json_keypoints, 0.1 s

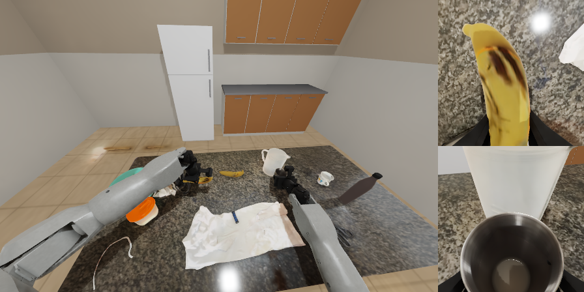R 608 -345 107, 88 -7 -48, -8 -100 0, 64. L 572 164 146, 10 -15 -98, -98 16 -13, 33. Base. Camera 154 59 743, 77 -3 -64, -3 -100 1
{"right": {"points": [502.8, -336.8, 163.9, 611.2, -303.0, 106.6, 604.6, -387.0, 106.6]}, "left": {"points": [559.1, 181.6, 264.0, 545.8, 168.1, 142.6, 597.5, 159.7, 149.3]}, "base": [0.0, 0.0, 0.000]}

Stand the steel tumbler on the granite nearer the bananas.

{"right": {"points": [502.6, -326.9, 162.5, 610.2, -292.4, 105.6, 606.0, -372.3, 105.4]}, "left": {"points": [567.0, 155.8, 256.7, 554.6, 141.1, 135.6, 603.1, 133.7, 141.7]}, "base": [0.0, -0.1, 0.000]}
